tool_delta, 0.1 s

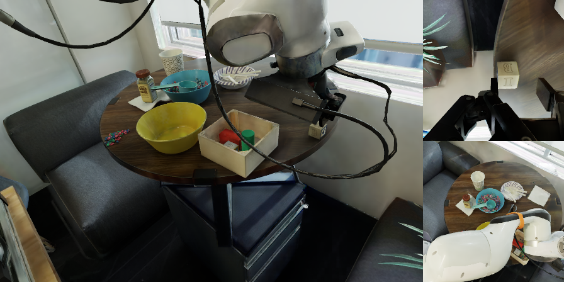R 191 323 474, 30 91 29, -68 -1 74, 51. Camera 386, -7 61 79, 99 12 0

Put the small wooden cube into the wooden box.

R494496511500499497499
